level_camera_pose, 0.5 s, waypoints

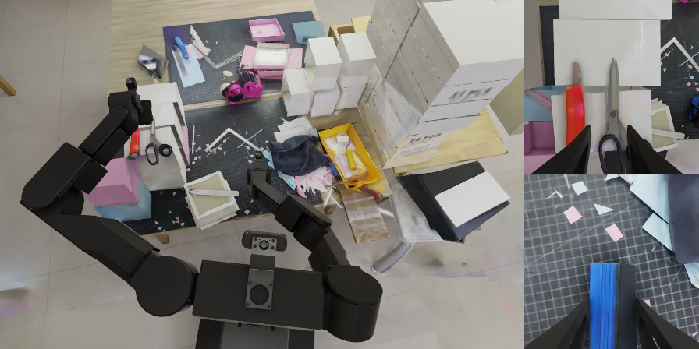R 8 1237 618, 3 90 43, 100 -3 0, 44. L -377 855 634, -5 94 34, 99 -1 15, 34. Camera 1266, 1 89 46, 100 -2 0
R502809404503590543600497500044 L406714408495594534599499515034

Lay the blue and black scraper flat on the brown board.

R498799407499588547600500503040 L406714408495594534599499515035
